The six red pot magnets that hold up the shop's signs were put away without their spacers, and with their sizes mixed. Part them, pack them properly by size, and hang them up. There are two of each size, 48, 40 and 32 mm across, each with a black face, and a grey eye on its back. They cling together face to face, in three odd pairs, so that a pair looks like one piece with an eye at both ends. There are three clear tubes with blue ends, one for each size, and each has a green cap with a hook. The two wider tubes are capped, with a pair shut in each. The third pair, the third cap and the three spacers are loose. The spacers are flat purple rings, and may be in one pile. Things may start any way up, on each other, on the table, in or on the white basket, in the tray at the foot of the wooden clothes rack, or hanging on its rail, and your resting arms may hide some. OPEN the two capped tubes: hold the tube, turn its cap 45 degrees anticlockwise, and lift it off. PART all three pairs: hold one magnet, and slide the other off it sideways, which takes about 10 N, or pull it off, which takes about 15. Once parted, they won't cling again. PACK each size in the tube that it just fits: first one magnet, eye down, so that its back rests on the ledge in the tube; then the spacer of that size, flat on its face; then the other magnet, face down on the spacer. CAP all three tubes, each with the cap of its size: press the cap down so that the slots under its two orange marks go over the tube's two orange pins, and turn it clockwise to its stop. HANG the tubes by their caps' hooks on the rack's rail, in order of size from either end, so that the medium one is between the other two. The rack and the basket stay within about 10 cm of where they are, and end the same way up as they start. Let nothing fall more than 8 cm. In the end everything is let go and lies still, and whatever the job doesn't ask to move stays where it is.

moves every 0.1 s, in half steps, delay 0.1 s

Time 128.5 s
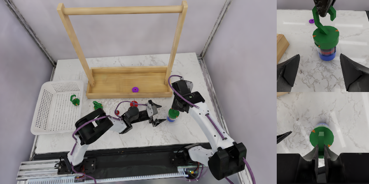C560 R552703343510588547596505471010 L539722339597505522522507403079

R518506493497500486491 L536578504486514495500
R518506493497500486491 L526556506490510495500
R519506491497500486491 L520544505492506498500
R517506491497500488491 L512528505494504498500
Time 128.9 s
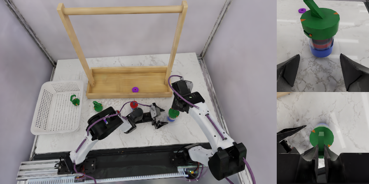C560 R553703343511587547596504471010 L543732339599506516516502401079

R515506491497500490491 L508516504
R510506493496500494491 L506514504
R506504492496500496491 L506516506
R502502494 L504518506
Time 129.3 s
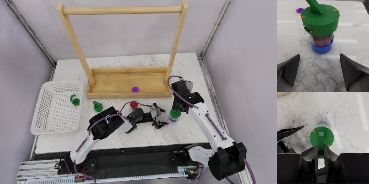C560 R554704342514587547596500471010 L544731339599505515515502401079

R500502494 L504520506
L502520506
L500514504
hold
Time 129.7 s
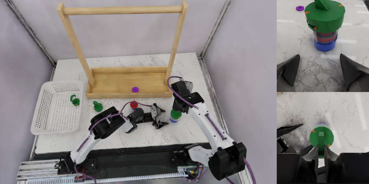C560 R555704342515588546596498471010 L544734339599505515515500401079

L502496500
L502496500
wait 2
L510498497500500502500
L520500495
L544496495498498504500
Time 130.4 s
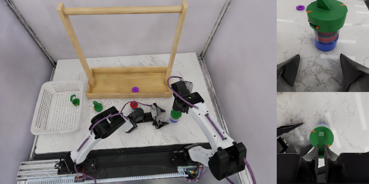C560 R555704342515588546596498471010 L545733340599504515515500401079

L558498497498498506500
L565506488496498508500
L561514484493498510500
L541524484493498510500
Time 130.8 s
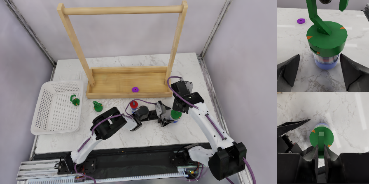C560 R555704342515588546596498471010 L554727340599500514514502401079

L527526492493496510500
L512526497493496510500
L506526496493496510500
L504522496496496508500
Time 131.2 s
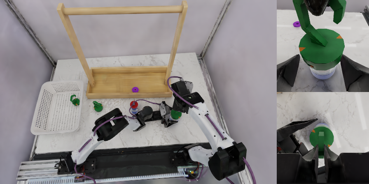C560 R555704342515588546596498471010 L557728340599501514514502401079

L502522494496496508500
L502522494496496508500
L502520494496498506500
L502516494
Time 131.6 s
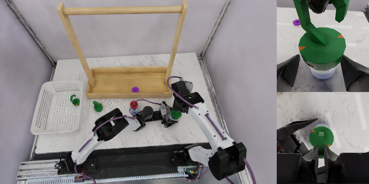C560 R555704342515588546596498471010 L557729340599503515515501401079

L500510498
hold
L500494502
L500492502
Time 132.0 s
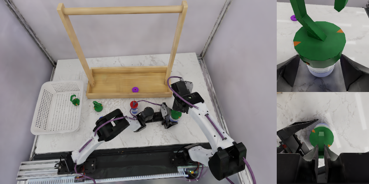C560 R555704342515588546596498471010 L557732339599505515515500401079

L500492502
L500492500
L500492500
L500494500
L500494500
L500494500
L500494500
L500494500502500500460
L500494500502500500460
L500494500502500500460
L500494502502498500460
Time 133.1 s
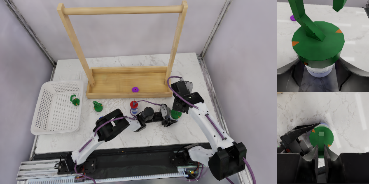C560 R555704342515588546596499472010 L557732339599505515515499401056

L500494502502498500460
L500494502502498500460
L500494502
L500494502
L500494502
L500494502
L500494502
L500494502
L500494502
L500496502
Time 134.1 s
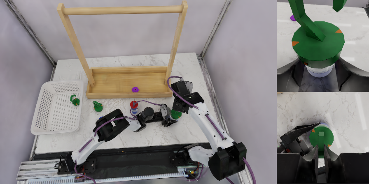C560 R555704342515588546596498471010 L557732339599505515515500401056

L500496502
L500496502
L500496502
L500496500
hold
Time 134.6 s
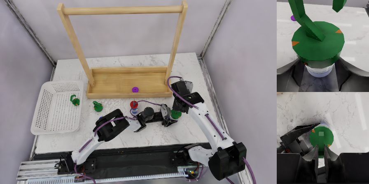C560 R555704342515587546596499471010 L557732339599506516516500401056

hold
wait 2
R498500500498492500491
R498500502498482500491
R496500502500466500491
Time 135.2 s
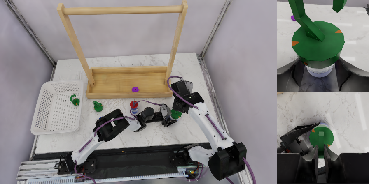C560 R555704342515587546596498472010 L557732339598506516516500401056

R496498502500454500491
R494500498500438500491 L500498496
R490502495500428500491 L500500494
R490506495500422500491 L500504494
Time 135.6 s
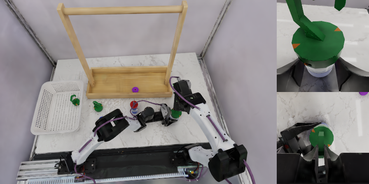C560 R554703342504587549600498494010 L558731340598506517517501402056

R490506493500420500491 L500504494
R490506493500420500491 L498504496
R490506493500420500491 L498504496
R492506494500430502491 L498504498
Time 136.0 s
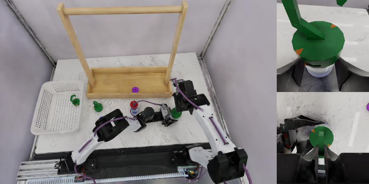C560 R553703342488588546596499527010 L558731339598505517517501401056

R496506496500438502491 L498504498
R498506496500454502491
R498506498500466500491
R500506500498478500491
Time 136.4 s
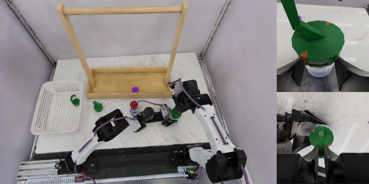C560 R553703341477587543587499549010 L557731339598506516516501401056

R502506502498488500491
R502502500498494500491
R502498498498496500491 L502496502
R502488498498498500491 L502496502
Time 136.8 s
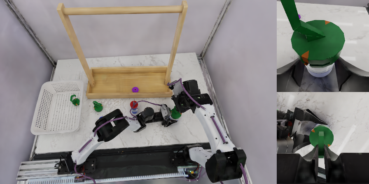C560 R553704341475588542586500551010 L557732339598507516516500401056

R502480496496502500491 L502496502
R502468496 L502496502
R502458496
R502460498500500500491 L500504502
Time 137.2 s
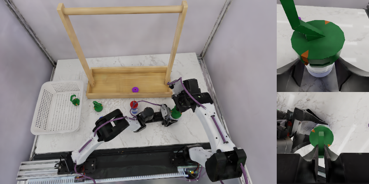C560 R553701341476588541586500551010 L557730339599504516516501401056

R502466502 L500508502
R502484500
R502492500 L502496502
R502496502 L504494502
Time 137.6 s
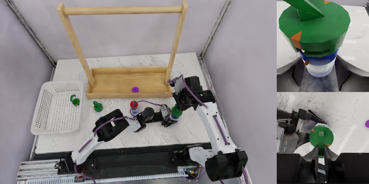C560 R553697341476588541586500551010 L557732339599507515515500401056

R504496504 L504494502
R502494504 L502494504
R502494506 L502494504
R500494504 L502494504
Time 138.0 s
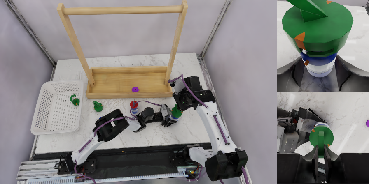C560 R553697341476588541586500551010 L557732339599507515515500401056

R502496504 L502494502
R502500500 L502494502
L502494504
L502494502
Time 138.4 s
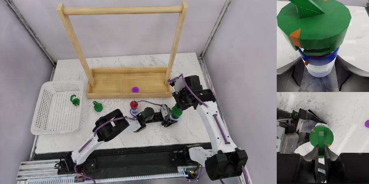C560 R553696341475588541586500551010 L557732339599507515515500401056

L502494502
L502494502
L502496502
hold
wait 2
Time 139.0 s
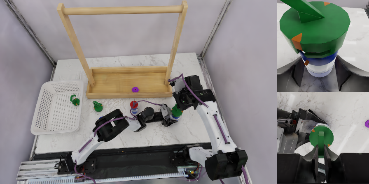C560 R553696341475588541586500551010 L558731339599505515515500401056

L500504500
L498504500
L500504500
L500504500
L500504500
R508492494498496500491 L500504500500500500522
R519484489496494498491 L498504500500500500522
R543462492496488498491 L500504500500500500521
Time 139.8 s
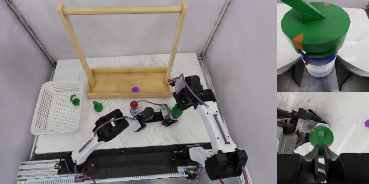C560 R554696341475588540586501552010 L558729339599503516515502401075

R560444498496484498491 L496518498496500506500
R582456507500482498491 L478526495493502510500
R594478508500478496491 L464524494494502508500
R594534500502478498491 L435510488493502512500
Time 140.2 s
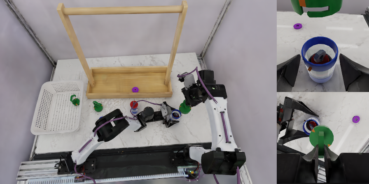C560 R567688343476588542585498553010 L558728339599501516516502401077

R588572501504478498491 L411492481493502512500
R572606496506480500491 L405438482493500512491
R560630496504482502491 L419384487497500510491
R542624500504486502491 L441354486500502508493
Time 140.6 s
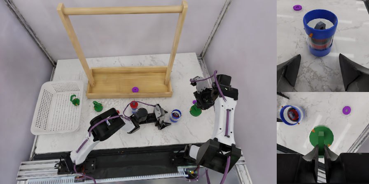C560 R582701340475588539583499555010 L545727338598509518518498402069

R530612506506490502491 L453362483499502512500
R514586509506492502491 L463410482497502514500
R502568506504494502491 L469462482495502518500
R496546504 L475514486493502522500
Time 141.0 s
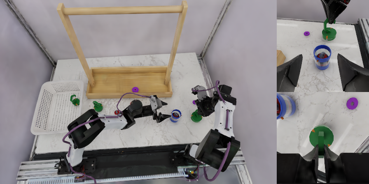C560 R586715339473588538582500557010 L542698337598502518518502402069

R492536500500496504491 L479538489493502522500
R490526497 L483534491495502518500
R488520497498498506491 L483522491497502512500
R488518495498498506491 L484516491497502510500
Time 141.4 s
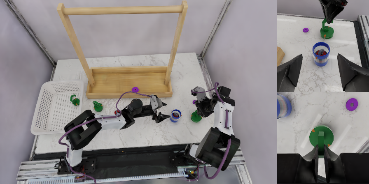C560 R586717340474588540581498558010 L541702337598508518518500402069

R488518493498500506491 L484514491499502510500
R486518491496498506491 L484512493500502508500
R486518491496498506491 L488506493
R488516491496500506491 L494502496
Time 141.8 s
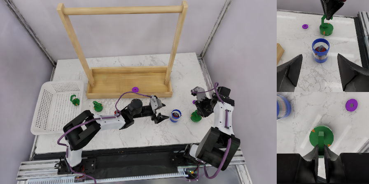C560 R586718340473588539581499558010 L539703336598511518518500402069

R492510496 L498502496
R494504498 L500502496
hold
hold
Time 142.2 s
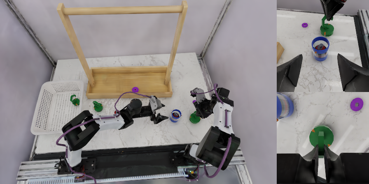C560 R585719339471588538581501558010 L539703336598512517517500402069

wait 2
R500502500 L504496502500492498500
R502506500 L504496504500482496500
R500508500 L504498504502464496500
R500510500 L504496504502450494500
R500506500 L511490491505440490500
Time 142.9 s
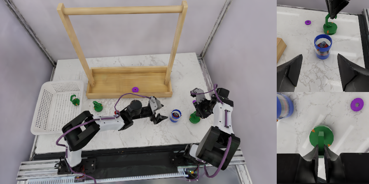C560 R585720339471588538581501558010 L538706336595514527527501404069

R502504500 L511484489505432488500
R502502500500500500524 L506484494505428486500
R500502500500500500524 L500486498503424486500
R500502500500500500521 L498492502503428486500
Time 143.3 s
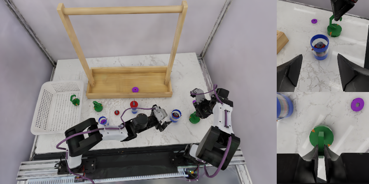C560 R585720339471588539581501558031 L542705330586511550550505413069

L498504502501432488500
R501490488496500502500 L504510504501442490500
R499478478494498504500 L508514504499450490500
R492448471494496502500 L510512505498462492500
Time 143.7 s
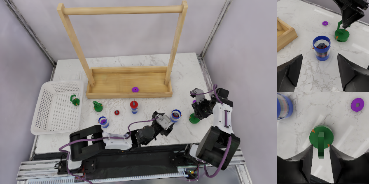C560 R584720338471588538581502558033 L542705327572508569569506428069

R488418469494494500500 L512508501499472490500
R471388486500488492488 L512508503498482492500
R454378495505484486488 L510510503498488492500
R421412507499482482491 L510512503496492494500
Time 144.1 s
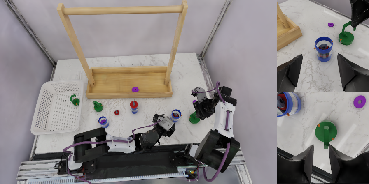C560 R582709337470588537579502561022 L542705327566507575575506434069

R401450512491486479500 L512512503496492494500
R395504516481492477500 L512514501496494494500
R401538520477500475500 L512514501496494494500
R426556524479504475500 L512514499498496496500
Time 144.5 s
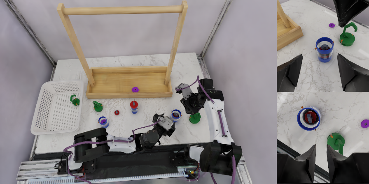C560 R562707338470592525568502574021 L543705328564506576576504436069

R444564525483506475500 L508508496
R475550517491508479500 L504500498
R491536510495506484500 L502494500
R506516508501506488500 L500494502
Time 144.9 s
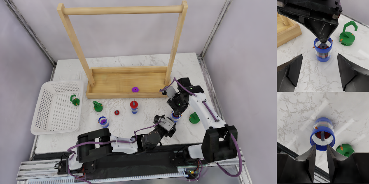C560 R553716340477596515567505574021 L544707327563506577577503436069

R510504509503506490500
R510502507502504492500
R508502504502502492500
R508502502502502492500
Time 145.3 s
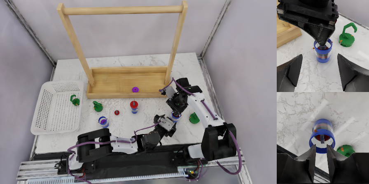C560 R553716341478596516568504573021 L544706327563506577577502437069

R510502503502502492500
R508500500500500492500
R506498500
hold
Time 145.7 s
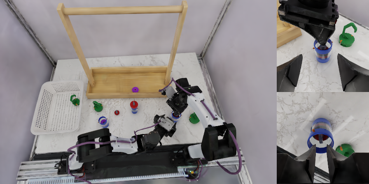C560 R554717341481597517569501573021 L544706327563506577577502437069

hold
hold
hold
hold
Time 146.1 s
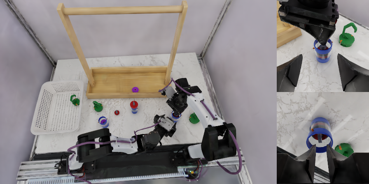C560 R554717341482597517569500573021 L544706327563506577577502437069

R498500500500496500500
R498504502502492500500
R496510502502486500500
R496518502502482500500
R496528500502484500500
R496538500502486502500
R496538500502490502500
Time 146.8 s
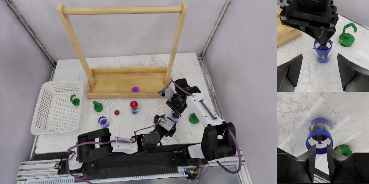C560 R554719340482597515565500576021 L544706327563506577577502437069

R496536502502492502500
R496528504502494504500
R498522502
R498516502
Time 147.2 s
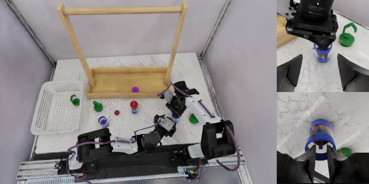C560 R555723340482597514563500577021 L544706327563506577577502437069

R498512500
R498508500
R498506500
R498506500
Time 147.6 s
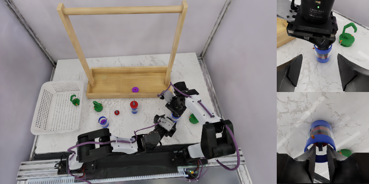C560 R554724340482597515563500578021 L544706327563506577577502437069

R498506500
R498504500
hold
hold
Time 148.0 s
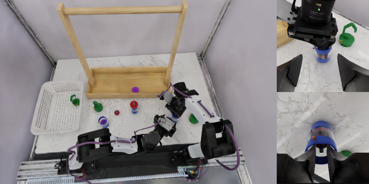C560 R554725340480597514561501579021 L544706327563506577577502437069

hold
hold
R500500500500502500479
R500500500500502500479
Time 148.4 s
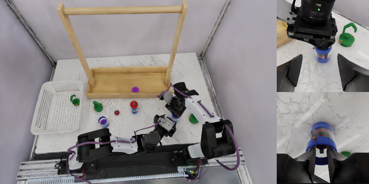C560 R554725340480597514561501579013 L544706327563506577577502437069

R500500500500502500487
R502500500500502500493
R500500500500502500493
R500500500500502500493
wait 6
R502496498
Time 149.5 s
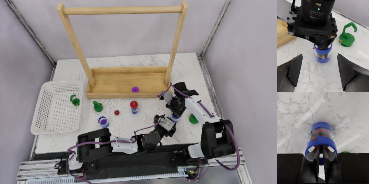C560 R554725340479597515561501579007 L544706327563506577577502437069

R502496498
R502488496
R502480496
R502468496498500498493
R502456496
R502442498
R500432502
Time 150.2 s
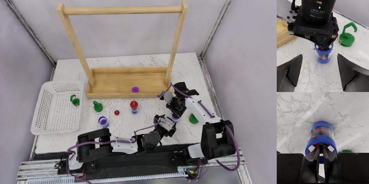C560 R554723339480597513562502579007 L544706327563506577577502437069

R500426502 L509502513
R500426500502502498493 L519506525
R500428500500514498493 L528508534
R500432500500526498493 L538508542
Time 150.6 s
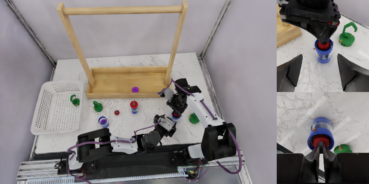C560 R554715340480597514563502578007 L545706328563506577577502436069

R504440502502544498493 L532512532
R506448504504560498493 L523518517
R508456504504572496493 L516518505
R508460508504582496493 L516514503
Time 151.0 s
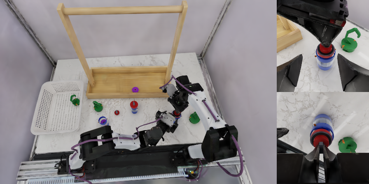C560 R554710339483597517579503561007 L547706332563505578578502437069

R507462510504586496494 L516512501
R507464510506588496493 L514512503
R508464508506588494493 L508508502
R508464508506588494494 L504502502
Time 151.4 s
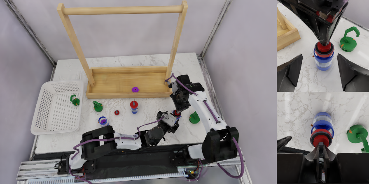C560 R554709339492598520597503524007 L549708332564506577577503436069

R508462508506588494493
R507464510508588494493 L500496502
R508464508506588492493
R508466508506586492493
